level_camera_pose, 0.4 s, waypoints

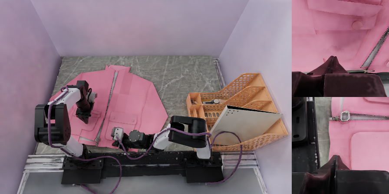R -147 927 263, -93 35 12, 13 0 99, 0. L -306 917 390, -1 100 -2, 99 1 -12, 0. Camera 968, 2 86 51, 100 -2 0
R463732316407535512513500599000 L423729348499600498599501488000

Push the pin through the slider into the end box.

R466737316410542512513500599000 L422735346499600498599501486000
